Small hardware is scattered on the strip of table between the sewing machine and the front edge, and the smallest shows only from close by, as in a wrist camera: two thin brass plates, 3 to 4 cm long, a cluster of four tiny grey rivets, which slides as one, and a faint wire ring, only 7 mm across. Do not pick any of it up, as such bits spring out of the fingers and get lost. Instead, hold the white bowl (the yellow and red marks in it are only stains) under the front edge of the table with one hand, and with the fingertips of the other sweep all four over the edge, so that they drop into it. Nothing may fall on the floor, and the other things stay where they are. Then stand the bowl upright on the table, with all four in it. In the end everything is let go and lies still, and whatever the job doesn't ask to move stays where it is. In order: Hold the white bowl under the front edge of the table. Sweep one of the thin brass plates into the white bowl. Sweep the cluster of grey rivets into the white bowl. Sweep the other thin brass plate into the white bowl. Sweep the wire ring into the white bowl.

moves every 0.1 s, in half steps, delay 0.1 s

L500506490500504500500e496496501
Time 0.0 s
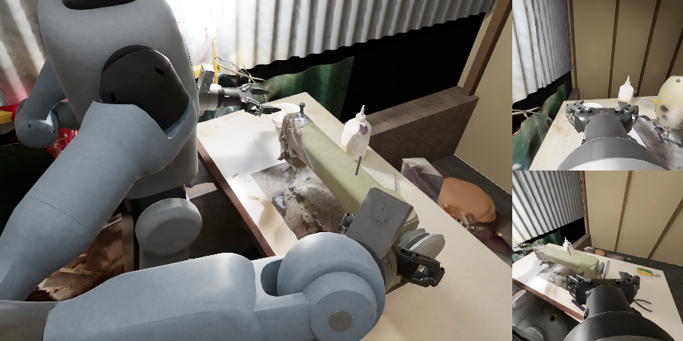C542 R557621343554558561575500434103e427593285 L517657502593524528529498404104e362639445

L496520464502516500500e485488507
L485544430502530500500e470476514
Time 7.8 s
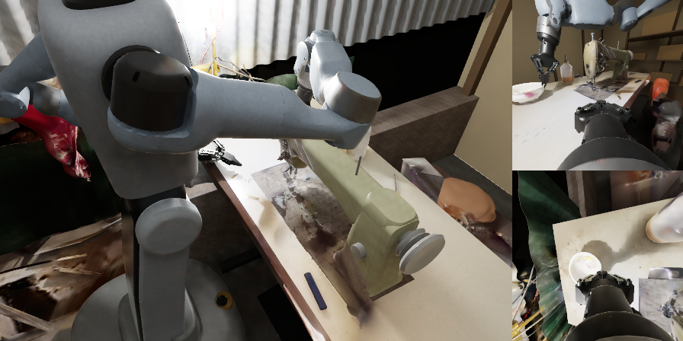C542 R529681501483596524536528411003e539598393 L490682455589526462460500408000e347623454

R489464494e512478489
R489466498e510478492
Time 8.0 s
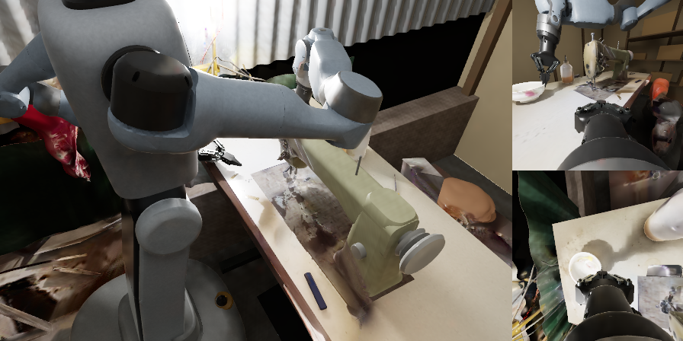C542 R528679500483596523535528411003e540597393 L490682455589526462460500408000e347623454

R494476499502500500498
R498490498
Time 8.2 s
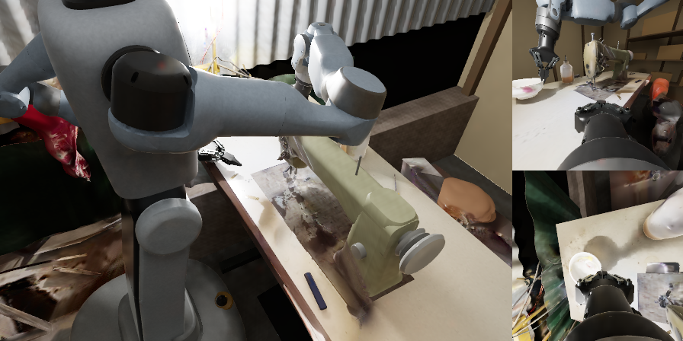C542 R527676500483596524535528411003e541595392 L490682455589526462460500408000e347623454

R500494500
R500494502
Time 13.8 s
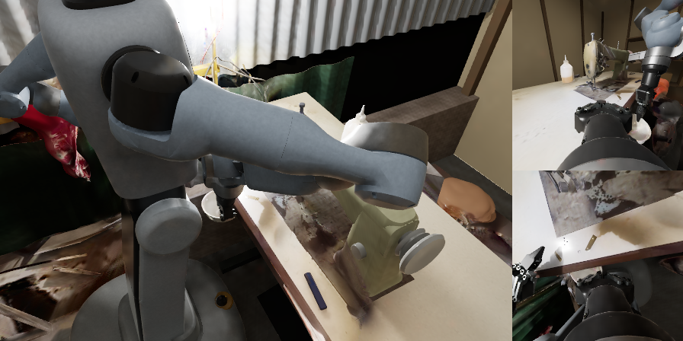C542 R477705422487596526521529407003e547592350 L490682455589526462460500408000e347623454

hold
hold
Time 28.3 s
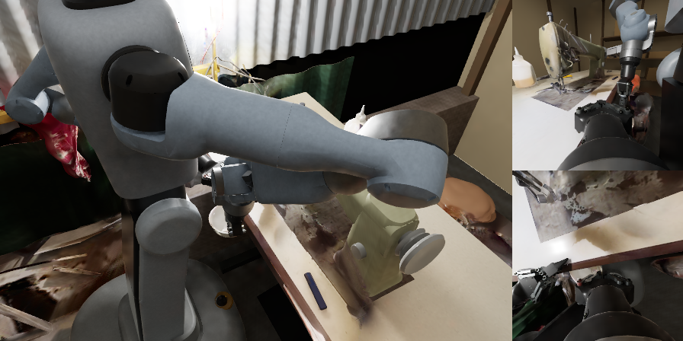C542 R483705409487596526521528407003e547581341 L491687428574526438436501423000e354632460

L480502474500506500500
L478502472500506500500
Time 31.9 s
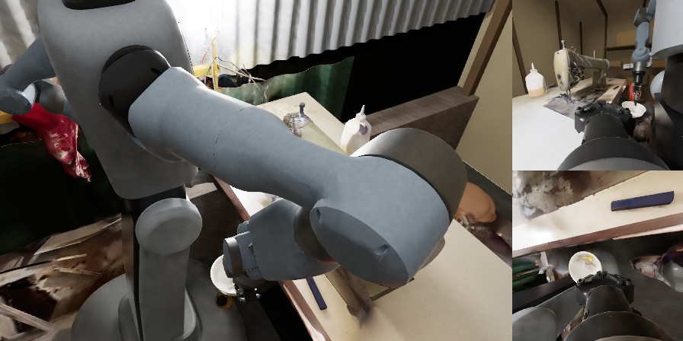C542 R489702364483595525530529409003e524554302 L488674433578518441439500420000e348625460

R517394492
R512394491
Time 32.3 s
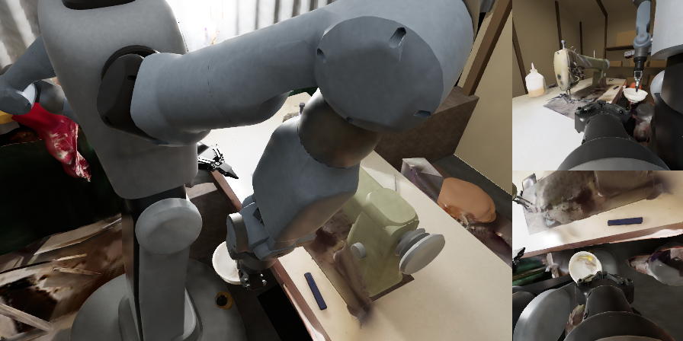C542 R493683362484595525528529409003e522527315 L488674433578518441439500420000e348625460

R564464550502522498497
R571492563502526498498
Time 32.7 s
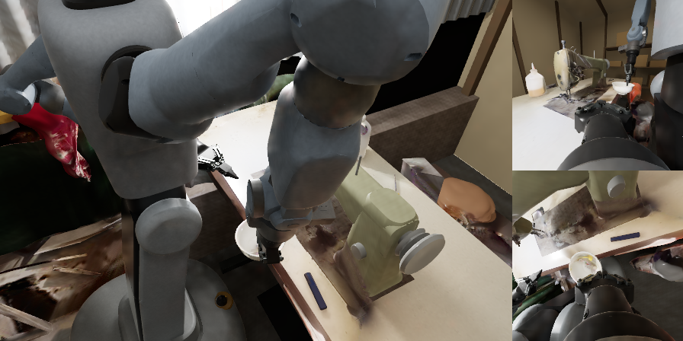C542 R504676372489595528512529405003e518522315 L488674433578518441439500420000e348625460

R560510551502520498498e507560454
R545516538500514498498e503570446
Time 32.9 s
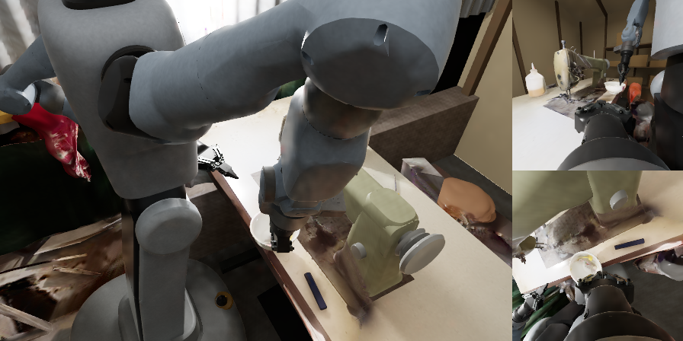C542 R511677378491596528504529404003e520526312 L488674433578518441439500420000e348625460

R523518520500510500498
R512518508
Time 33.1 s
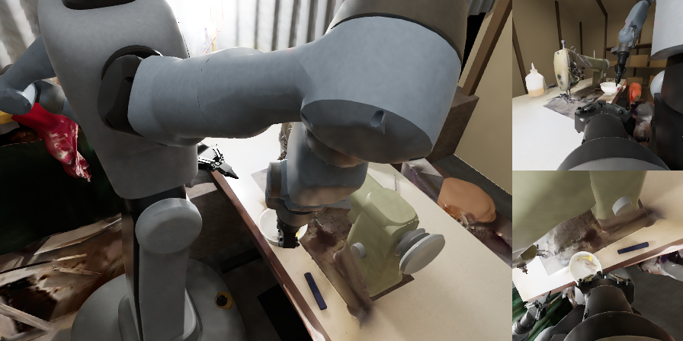C542 R514678382493596529500529404003e520533307 L488674433578518441439500420000e348625460

R505516497e494536471
R508512498e486538464
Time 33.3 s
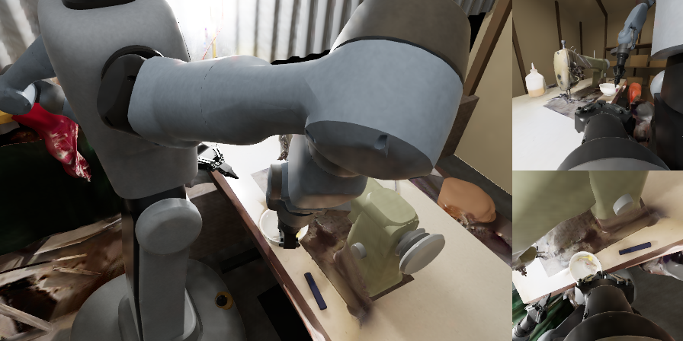C542 R514680382493595529499529404003e520536305 L488674433578518441439500420000e348625460

R506504501
R506502499
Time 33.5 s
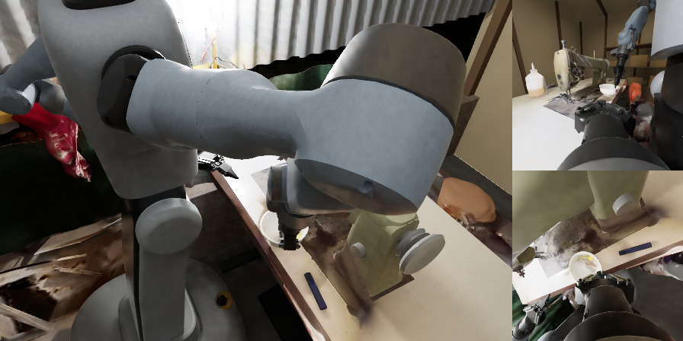C542 R514681382493595529499529404003e519539302 L488674433578518441439500420000e348625460

R503502497
R503502497
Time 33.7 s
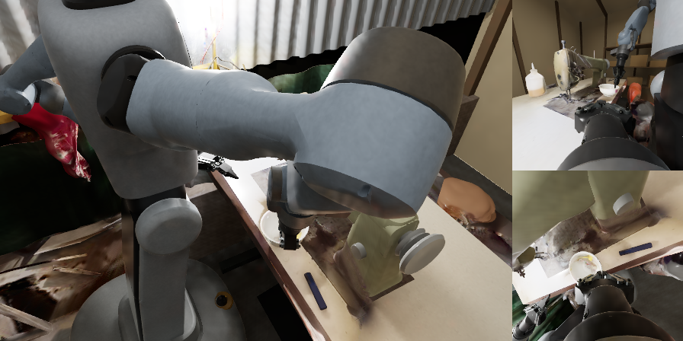C542 R515681382493595529499529404003e519540302 L488674433578518441439500420000e348625460

R503502497
R503502497
R503502497
R503502497
R503502497
R503502497
R503502497
R503502497
R503502495
R503502495500500500538
R503502495500500500538
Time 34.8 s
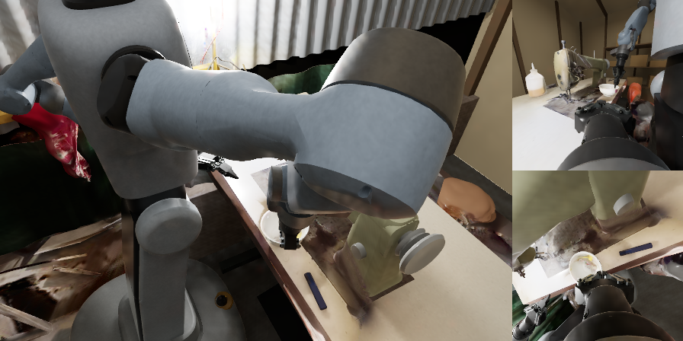C542 R515681382493595529499529404006e519540302 L488674433578518441439500420000e348625460

R500498500500500500530e485518479
R497496503500500500511e482524471
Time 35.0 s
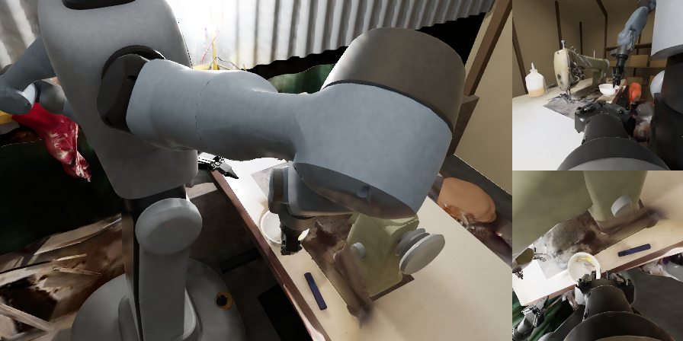C542 R515681381494596529498528404033e518540301 L488674433578518441439500420000e348625460

R498488502
R500480498
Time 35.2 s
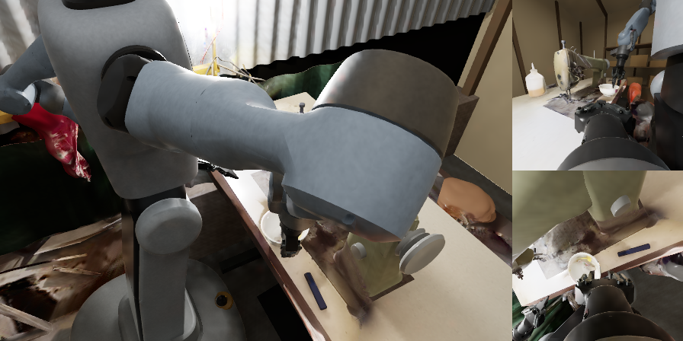C542 R515681381494596529498529404039e517542299 L488674433578518441439500420000e348625460

R500462490
R501446484e450448488
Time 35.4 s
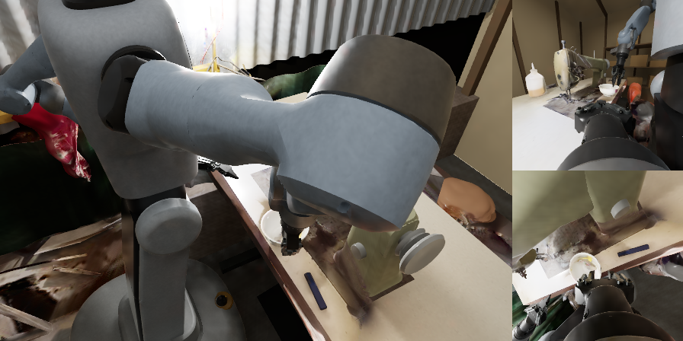C542 R516678381494596529498529404039e515538299 L488674433578518441439500420000e348625460

R502440481e441442490
R505440483
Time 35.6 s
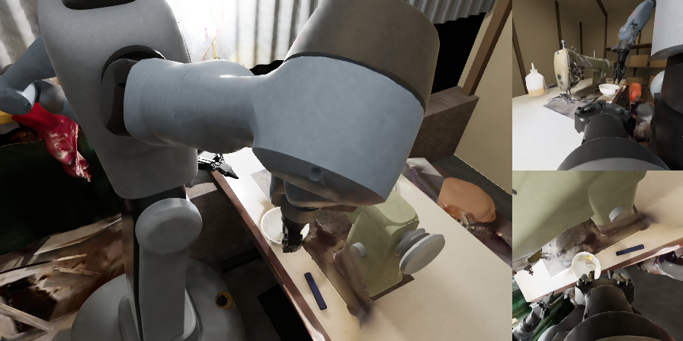C542 R516672379493596529498529404039e510532299 L488674433578518441439500420000e348625460

R502456489
R501472494
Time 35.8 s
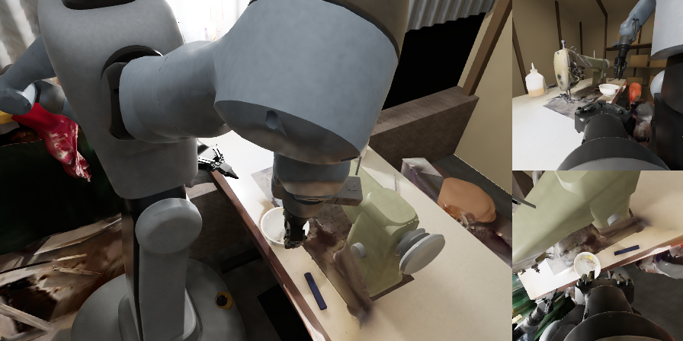C542 R517667377494596529498529404039e505525300 L488674433578518441439500420000e348625460

R495488497e481500488
R496498499e490512484
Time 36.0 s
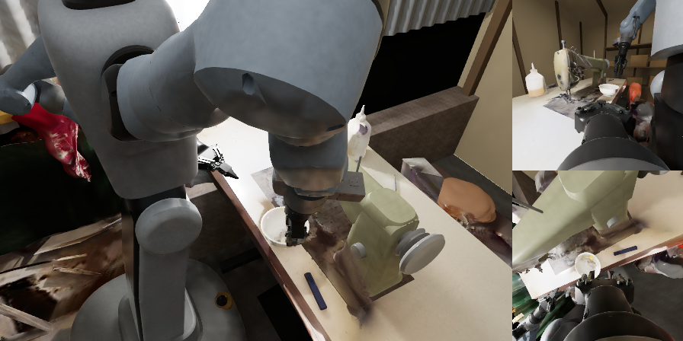C542 R517664377494596529498529404039e503522301 L488674433578518441439500420000e348625460

R494502501
R494502501
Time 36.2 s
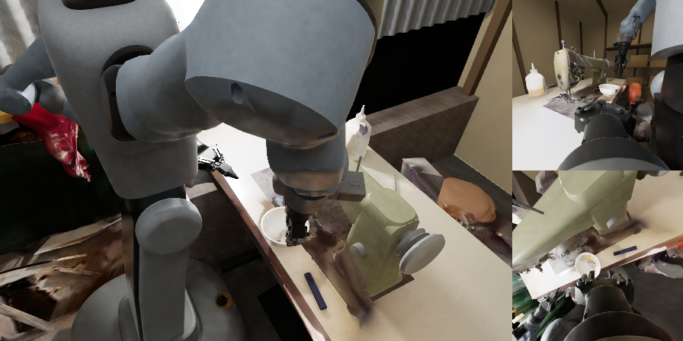C542 R517664377494596529498529404039e502522300 L488674433578518441439500420000e348625460

R494502501
R494500501
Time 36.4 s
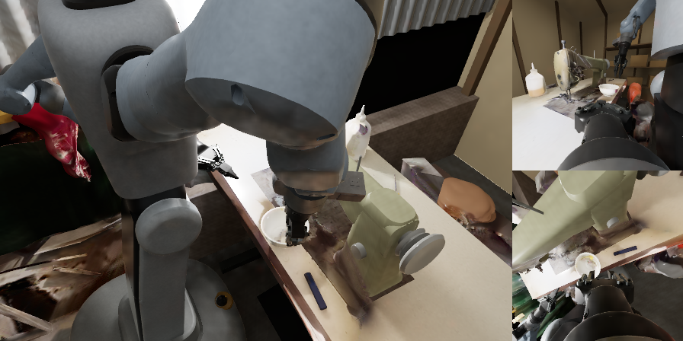C542 R517664377494596529498529404039e502523300 L488674433578518441439500420000e348625460

hold
hold
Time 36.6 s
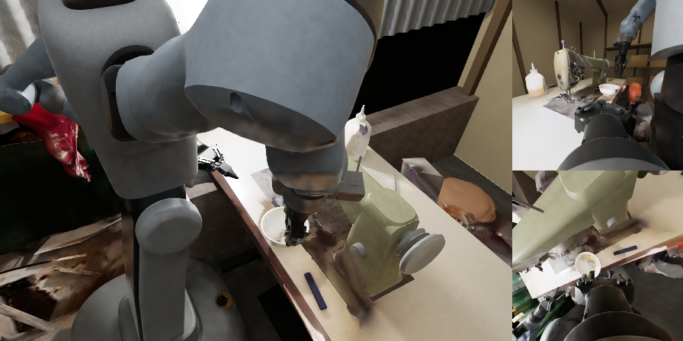C542 R516664377494596529498529404039e502523300 L488674433578518441439500420000e348625460

hold
hold
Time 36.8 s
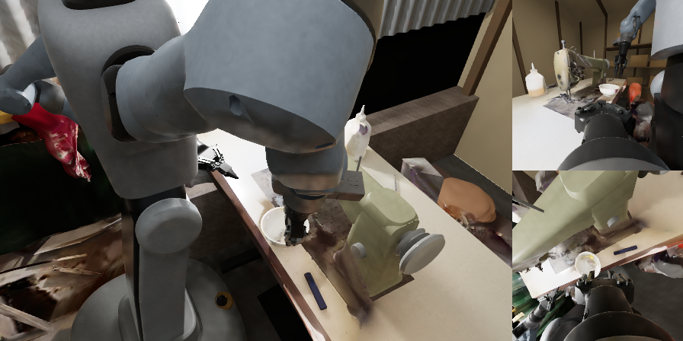C542 R516664377494596529498529404039e502523299 L488674433578518441439500420000e348625460

hold
hold
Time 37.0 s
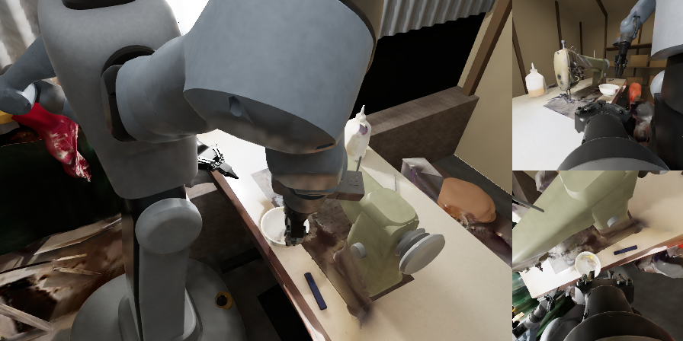C542 R516664377494596529498529404039e502523299 L488674433578518441439500420000e348625460

hold
hold
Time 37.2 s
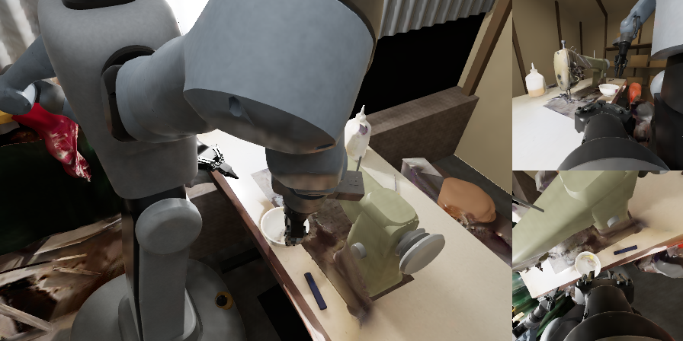C542 R516664377494596529498529404039e502523299 L488674433578518441439500420000e348625460

hold
hold
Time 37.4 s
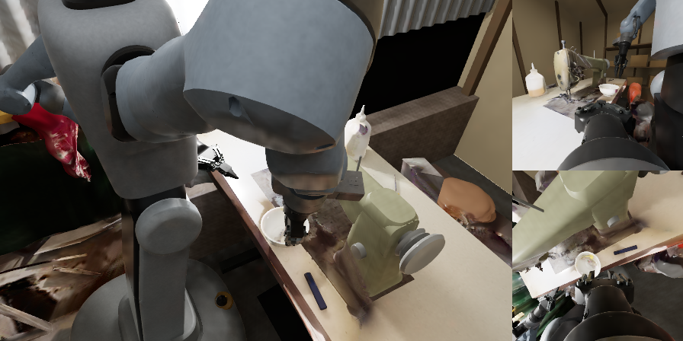C542 R516664377494596529498529404039e502523299 L488674433578518441439500420000e348625460

hold
hold
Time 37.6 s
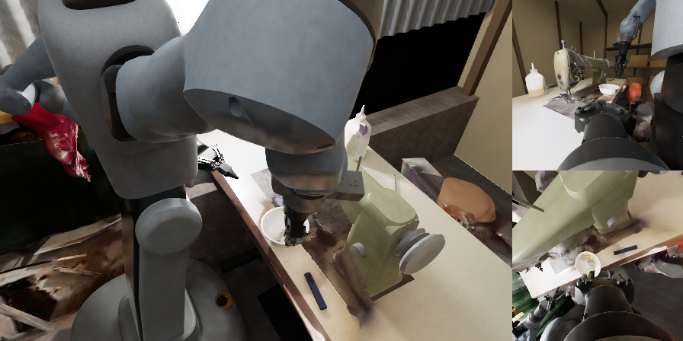C542 R516664377494596529498529404039e502523299 L488674433578518441439500420000e348625460

hold
hold
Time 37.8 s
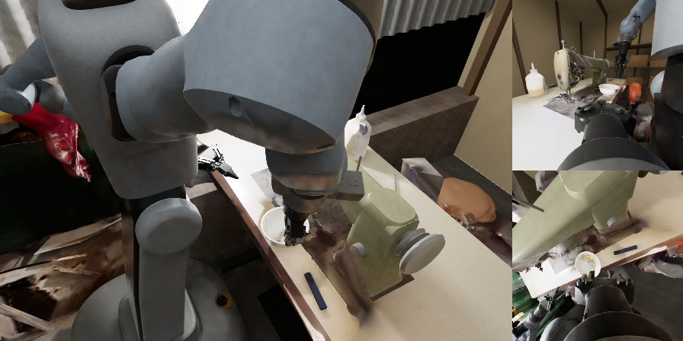C542 R516664377494596529498529404039e502523299 L488674433578518441439500420000e348625460

done
